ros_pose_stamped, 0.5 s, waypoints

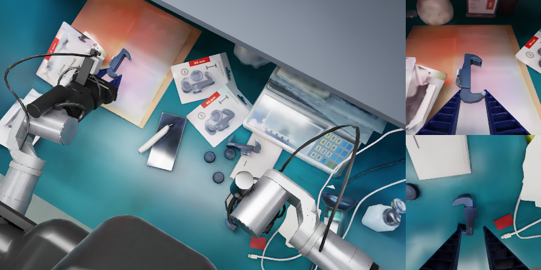R 262 -118 57, 0 0 -100, -12 -99 -1, 37. L 429 383 59, 82 2 -58, 3 -100 -1, 39. Camera 166 -53 1092, 22 12 -97, 50 -87 0
right_pose: {position: {x: 0.2618, y: -0.1184, z: 0.0566}, orientation: {x: -0.998, y: 0.059, z: -0.002, w: 0.003}}
right_gripper: {position: 0.0370}
left_pose: {position: {x: 0.4289, y: 0.3833, z: 0.0588}, orientation: {x: -0.888, y: -0.010, z: -0.460, w: 0.009}}
left_gripper: {position: 0.0391}

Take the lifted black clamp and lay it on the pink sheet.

right_pose: {position: {x: 0.2617, y: -0.1186, z: 0.0565}, orientation: {x: -0.998, y: 0.060, z: -0.002, w: 0.003}}
right_gripper: {position: 0.0376}
left_pose: {position: {x: 0.4309, y: 0.3885, z: 0.0257}, orientation: {x: -0.887, y: -0.014, z: -0.461, w: 0.010}}
left_gripper: {position: 0.0548}
